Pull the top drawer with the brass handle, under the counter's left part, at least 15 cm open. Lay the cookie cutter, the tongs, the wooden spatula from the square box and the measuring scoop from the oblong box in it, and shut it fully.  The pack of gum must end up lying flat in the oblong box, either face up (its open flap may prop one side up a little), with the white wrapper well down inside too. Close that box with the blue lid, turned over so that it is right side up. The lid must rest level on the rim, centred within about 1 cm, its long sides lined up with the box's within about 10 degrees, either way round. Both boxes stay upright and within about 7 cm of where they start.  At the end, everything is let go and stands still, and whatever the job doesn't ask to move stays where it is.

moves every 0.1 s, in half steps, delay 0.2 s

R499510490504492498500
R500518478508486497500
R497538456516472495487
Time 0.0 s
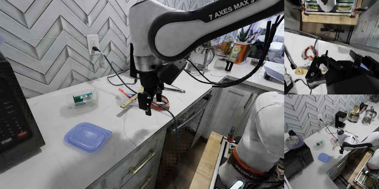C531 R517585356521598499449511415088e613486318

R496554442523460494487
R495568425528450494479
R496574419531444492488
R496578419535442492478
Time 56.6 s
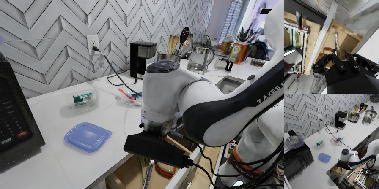C531 R514612323501600502404501529035e615486321

R395408591496494500500
R376446616498492498494
R361474627498492494494
R353492630497492492493
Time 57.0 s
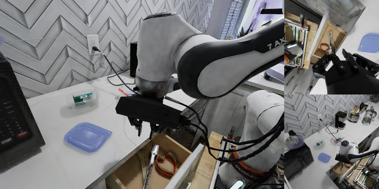C531 R506591332497600501404497528034e621487321

R346500632497492492500
R344502634499492492500
R342500635498492494500
R344498636498492494500
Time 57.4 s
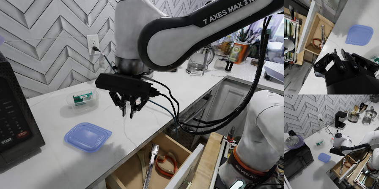C531 R489586349497600500403497525026e604486327

R344498638498490494500
R344500639500490494494
R344502639500490496494
R346506636500492496494
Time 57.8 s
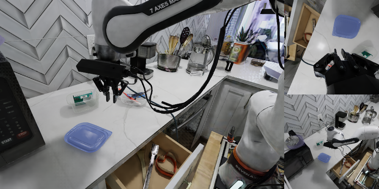C531 R471582367498600500403498523026e585489334

R352508632500492496500
R372512613500492496500
R389516597500494496500
R419522567500494496500
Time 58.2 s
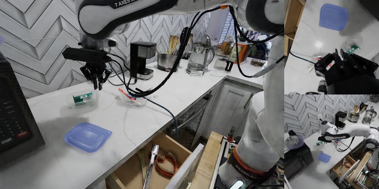C531 R454579384498600500402498520019e568497342

R443524544
R462524529
R474522524
R479522521
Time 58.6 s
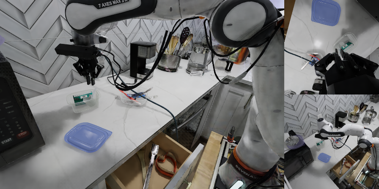C531 R445578391499600499402499519019e558505348

R483522519
R487518515
R491510511
R496502506
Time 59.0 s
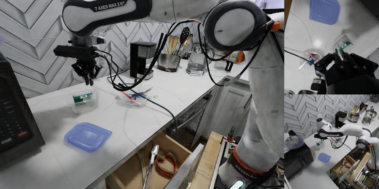C531 R443580393500600500401500517019e555508349

R500496500
R504494498
R504496496
R506498496
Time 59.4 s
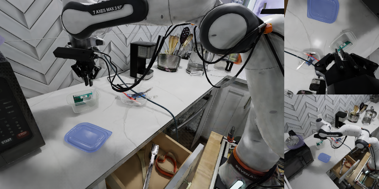C531 R441581395500600500401500517019e553510350

R506498496
R506498496
R506498496
R506498496
R506498496
R506498496
R504500496
R504502496
hold
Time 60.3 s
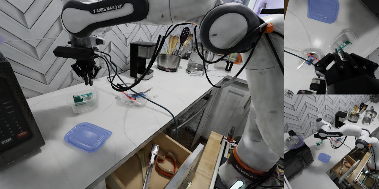C531 R441581395500600500401500517019e553509350

hold
hold
hold
R496500500
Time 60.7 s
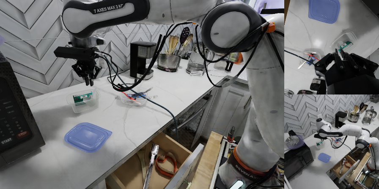C531 R442581394501600500401501517019e554509349

R496500500
R494520498500502502500
R494540494
R493568489500506502500
R491588485500508502500
R491586487500508502500
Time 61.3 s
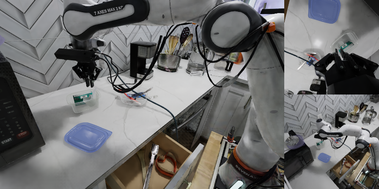C531 R443584394501600500401501517019e554509349

R489576489500508502500
R486564495502508502500
R484556499502506504500
R484540501502506504500
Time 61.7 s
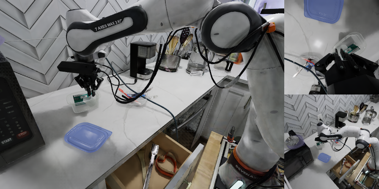C531 R443595392502600499402502518019e553509349

R484526503502506504500
R484514503502506502500
R484508503502506502500
R484508503502506502481
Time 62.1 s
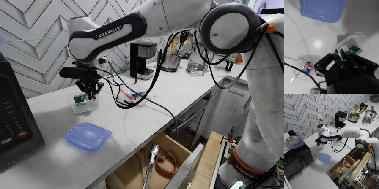C531 R444600392501600499402502518019e553509349

R484508503502504502481
R484508503502504502485
R486508503500502502494
R490506503
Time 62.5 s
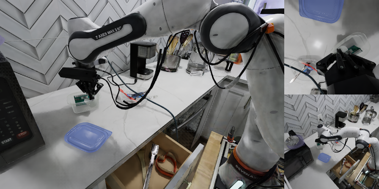C531 R443600391501600500402501520005e553509349

R492506503
R494504504
R496504502
R498504502
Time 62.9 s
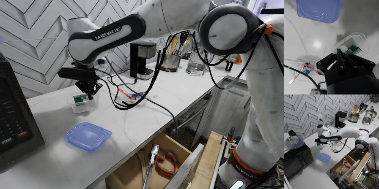C531 R442601392500600500402500521003e552510349

hold
R502504500
R504504498
R504504498
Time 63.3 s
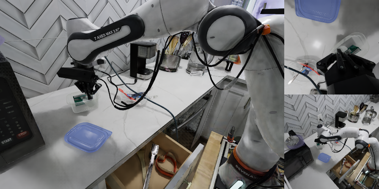C531 R441601392500600500402500521003e552511349

R504504498
R504504498
R504504498
R504504498
R504504498
R504502498
R504502498
R504502498
R504502498
R504502498
R504502498
R504486498
R504468498
R513442491
R519416483
R534384468
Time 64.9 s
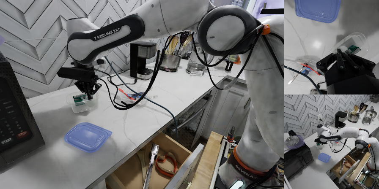C531 R441600392500600500402500521003e552510350

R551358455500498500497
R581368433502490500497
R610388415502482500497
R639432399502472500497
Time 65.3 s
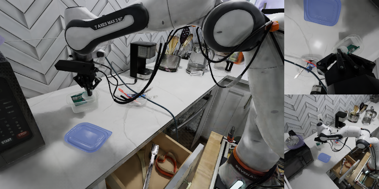C531 R443590389500600499402500520003e556507348

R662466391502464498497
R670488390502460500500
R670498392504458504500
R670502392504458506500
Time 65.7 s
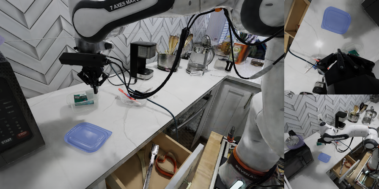C531 R457582376502600498400502508000e569496341

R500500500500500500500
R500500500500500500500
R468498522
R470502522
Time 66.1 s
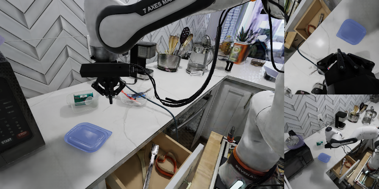C531 R473583363504600500400504493000e584489334

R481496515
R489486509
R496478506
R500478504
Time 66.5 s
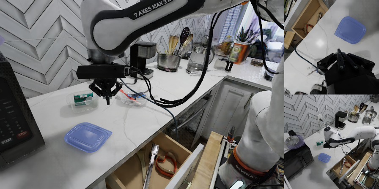C531 R470586366505600499400505494000e580491336

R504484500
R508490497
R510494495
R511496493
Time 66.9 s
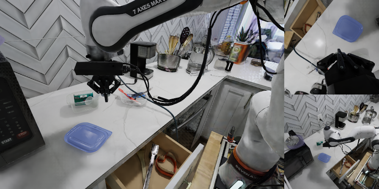C531 R468584367503600499400503495000e579491336

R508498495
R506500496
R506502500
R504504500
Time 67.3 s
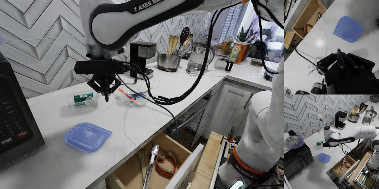C531 R469583366504600499400504495000e580490336

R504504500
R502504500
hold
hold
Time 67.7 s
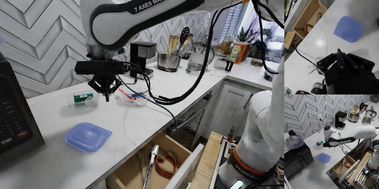C531 R469583366504600499400504495000e580490336

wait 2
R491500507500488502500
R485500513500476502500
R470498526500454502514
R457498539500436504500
